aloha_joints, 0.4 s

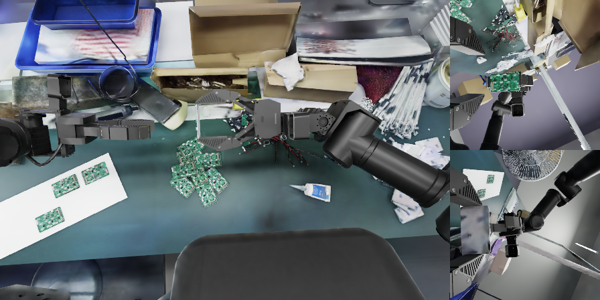R joints -26 -46 56 -104 -24 -25 35, 356 73 225, 3 100 -3, 91 -1 42, 72. L joints -22 75 -37 -99 90 43 -63, 349 182 213, -4 -99 -12, -50 -8 86, 62. Camera 140 29 777, 26 -2 -97, -6 -100 0
[-0.385, 1.310, -0.638, -1.735, 1.578, 0.751, -1.094, 0.58, -0.457, -0.809, 0.970, -1.812, -0.426, -0.434, 0.619, 0.67]

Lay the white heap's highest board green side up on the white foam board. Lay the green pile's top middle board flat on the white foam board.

[-0.416, 1.147, -0.648, -1.690, 1.664, 0.825, -1.044, 0.58, -0.457, -0.809, 0.970, -1.812, -0.426, -0.434, 0.619, 0.54]
